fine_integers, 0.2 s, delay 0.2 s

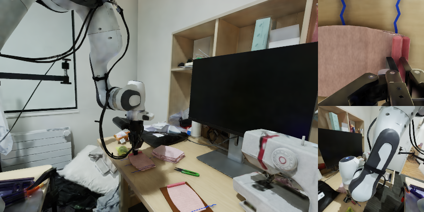R 491 196 31, -1 0 -100, -5 100 0, 8. Camera 206 -477 374, 52 84 -15, 85 -52 3
49065,19648,3051,762,-31320,-44,813

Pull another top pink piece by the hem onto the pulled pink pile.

49068,20079,3248,723,-31363,61,34
